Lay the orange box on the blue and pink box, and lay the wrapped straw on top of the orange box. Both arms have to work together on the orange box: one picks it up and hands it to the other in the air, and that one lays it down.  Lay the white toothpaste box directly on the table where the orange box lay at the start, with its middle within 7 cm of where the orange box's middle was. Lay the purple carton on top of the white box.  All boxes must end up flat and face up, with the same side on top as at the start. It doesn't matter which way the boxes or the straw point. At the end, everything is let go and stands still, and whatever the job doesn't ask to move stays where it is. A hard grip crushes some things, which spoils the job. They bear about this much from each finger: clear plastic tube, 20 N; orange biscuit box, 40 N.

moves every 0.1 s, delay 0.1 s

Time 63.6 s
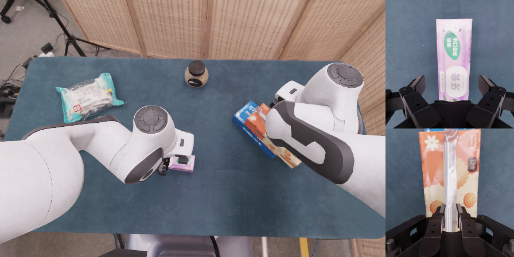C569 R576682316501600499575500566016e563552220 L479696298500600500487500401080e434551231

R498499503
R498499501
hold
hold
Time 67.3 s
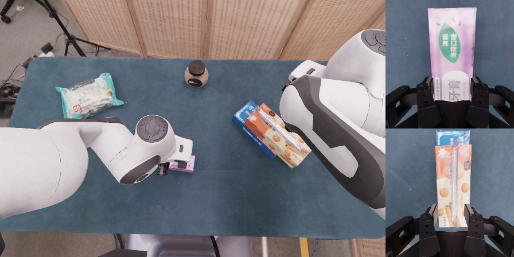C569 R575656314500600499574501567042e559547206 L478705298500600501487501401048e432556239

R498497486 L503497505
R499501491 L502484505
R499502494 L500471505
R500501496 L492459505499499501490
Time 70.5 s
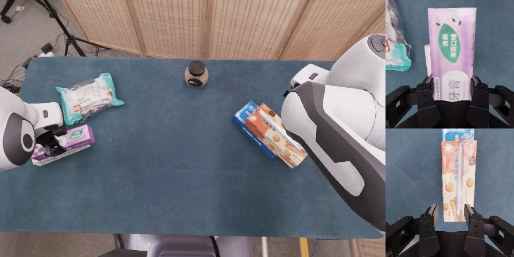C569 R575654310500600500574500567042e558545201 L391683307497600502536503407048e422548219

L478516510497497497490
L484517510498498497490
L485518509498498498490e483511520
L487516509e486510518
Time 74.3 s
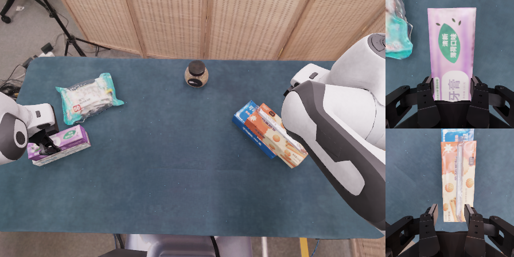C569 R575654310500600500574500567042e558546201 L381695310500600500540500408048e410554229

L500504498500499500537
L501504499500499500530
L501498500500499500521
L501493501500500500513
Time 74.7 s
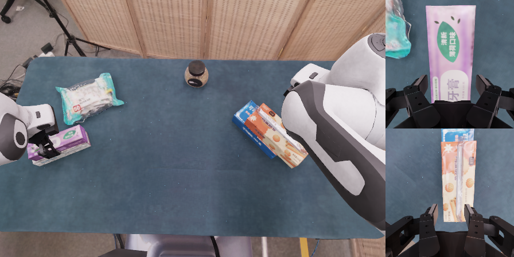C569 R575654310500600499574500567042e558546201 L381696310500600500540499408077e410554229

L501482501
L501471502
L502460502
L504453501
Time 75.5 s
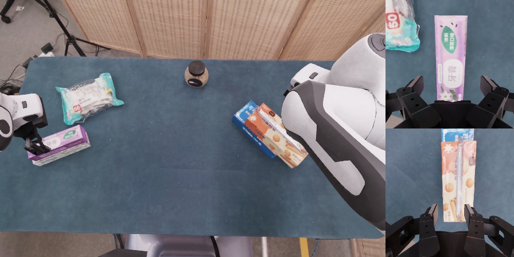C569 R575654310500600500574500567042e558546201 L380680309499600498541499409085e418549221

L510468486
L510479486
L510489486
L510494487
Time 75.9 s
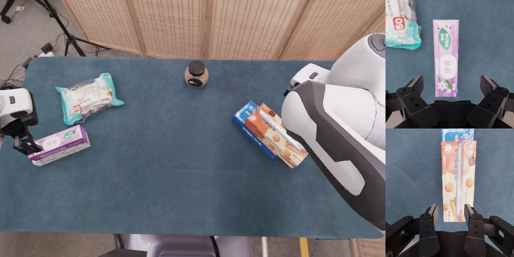C569 R575654310500600500574500567042e558546201 L381670307499600498541499409085e424547215

L510496488
L509496490
L508496493
L506497495
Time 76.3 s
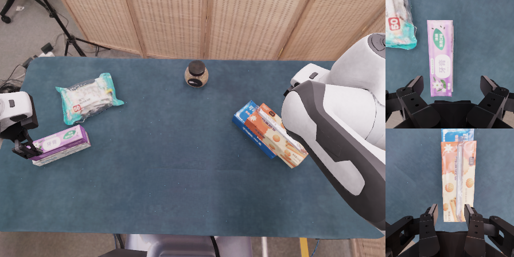C569 R575654310500600500574500567042e558546201 L382669304499600498541498409085e426546213

L506497497
L506498497
L504498498
L502498498
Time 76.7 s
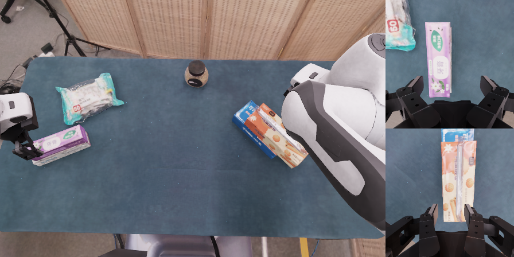C569 R575654310500600500574500567042e558546201 L384669303500600499541499409085e427546212

hold
hold
L499501502
L500501503
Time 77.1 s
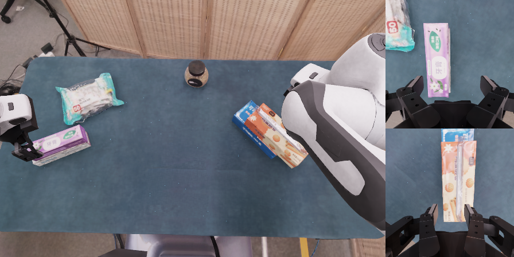C569 R575654310500600500574500567042e558546201 L384668302500600499540499408085e428545211

L500502503
L499502503
L499502502
L499502502
L499502502
L499502502
L500502501
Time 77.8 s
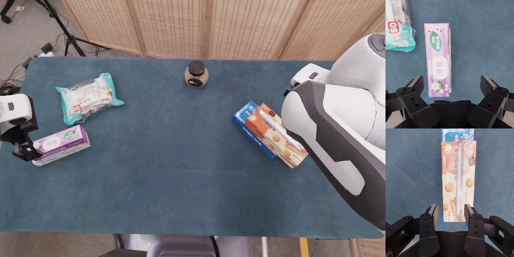C569 R575654310500600500574500567042e558546201 L384668303500600500540500408085e428545211

hold
hold
hold
hold
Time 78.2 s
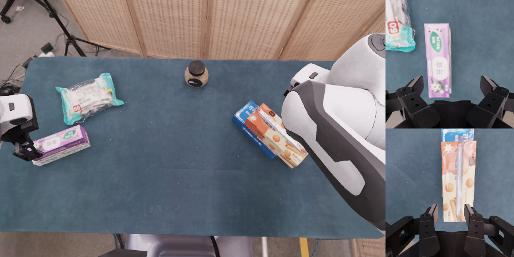C569 R575654310500600500574500567042e558546201 L384669303500600500540500408085e428545211

hold
hold
hold
hold
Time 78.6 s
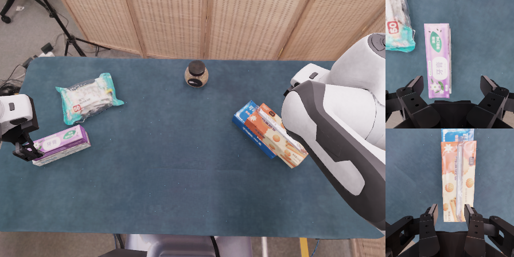C569 R575654310500600500574500567042e558546201 L384669303500600500540500408085e428545211

hold
hold
hold
hold
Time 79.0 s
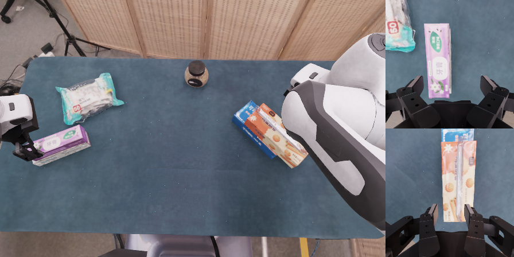C569 R575654310500600500574500567042e558546201 L384669303500600500540500408085e428545211

hold
hold
hold
hold
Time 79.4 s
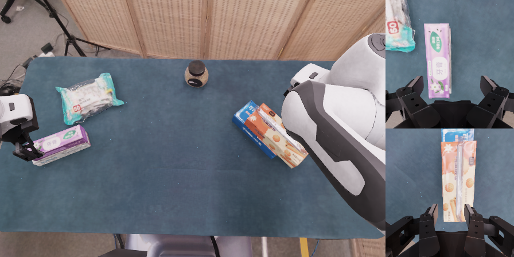C569 R575654310500600500574500567042e558546201 L384669303500600500540500408085e428545211

done
